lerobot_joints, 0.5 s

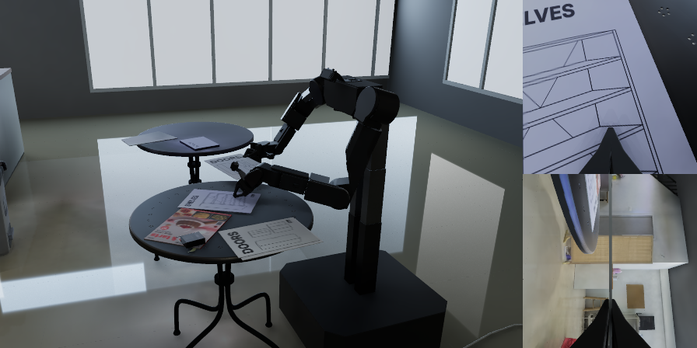R joints 19 65 33 -74 18 -56 -36, 300 -446 59, 84 55 0, 0 0 100, 2. L joints 18 8 -30 82 5 -14 -58, 452 -101 17, 50 -48 -72, -70 -71 -1, 0. Camera 983 1690 791, -32 -88 -34, -94 34 0
{"right_j1.pos": 18.7, "right_j2.pos": 65.0, "right_j3.pos": 33.5, "right_j4.pos": -73.6, "right_j5.pos": 18.3, "right_j6.pos": -55.6, "right_j7.pos": -35.9, "right_grip.pos": 2, "left_j1.pos": 17.7, "left_j2.pos": 7.7, "left_j3.pos": -30.0, "left_j4.pos": 82.5, "left_j5.pos": 4.5, "left_j6.pos": -13.6, "left_j7.pos": -57.8, "left_grip.pos": 0}

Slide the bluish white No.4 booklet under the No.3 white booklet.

{"right_j1.pos": 18.7, "right_j2.pos": 65.0, "right_j3.pos": 33.5, "right_j4.pos": -73.6, "right_j5.pos": 18.3, "right_j6.pos": -55.6, "right_j7.pos": -35.9, "right_grip.pos": 0, "left_j1.pos": 4.0, "left_j2.pos": -0.7, "left_j3.pos": -38.4, "left_j4.pos": 101.5, "left_j5.pos": 6.5, "left_j6.pos": -13.8, "left_j7.pos": -60.9, "left_grip.pos": 0}
